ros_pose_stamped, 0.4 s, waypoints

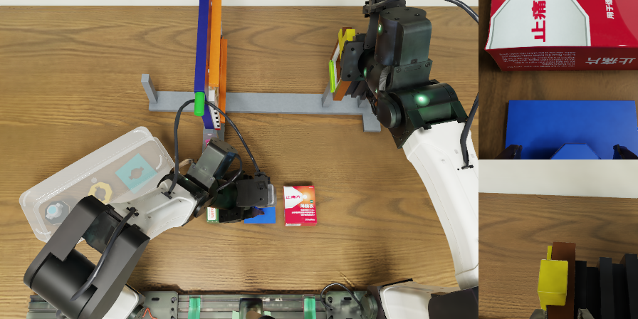R 446 -186 298, 82 2 -57, 3 -100 1, 12. L 218 -17 33, 1 -70 -71, -100 -1 -1, 36. Camera 22 31 890, 33 -1 -94, 0 -100 1
right_pose: {position: {x: 0.4456, y: -0.1858, z: 0.2984}, orientation: {x: -0.885, y: -0.015, z: -0.465, w: 0.003}}
right_gripper: {position: 0.0117}
left_pose: {position: {x: 0.2180, y: -0.0168, z: 0.0330}, orientation: {x: 0.655, y: -0.653, z: 0.273, w: 0.265}}
left_gripper: {position: 0.0359}

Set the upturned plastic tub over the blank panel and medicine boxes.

right_pose: {position: {x: 0.4046, y: -0.1429, z: 0.2806}, orientation: {x: -0.873, y: -0.127, z: -0.471, w: 0.003}}
right_gripper: {position: 0.0000}
left_pose: {position: {x: 0.2215, y: 0.0247, z: 0.0793}, orientation: {x: 0.654, y: -0.650, z: 0.287, w: 0.260}}
left_gripper: {position: 0.0364}
